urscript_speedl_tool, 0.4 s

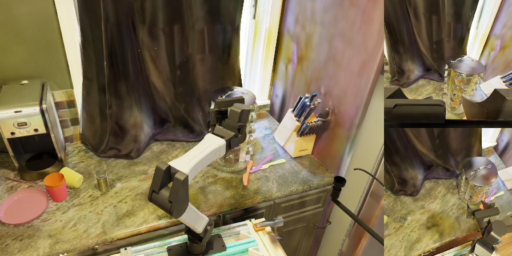R 119 647 996, -15 18 97, 99 -6 16, 74. Camera 955, 0 55 84, 100 0 0

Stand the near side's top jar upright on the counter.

speedl(in_tool([0.015, 0.104, 0.001, -0.02, 0.30, -0.01]), a=5)
rq_move(1)
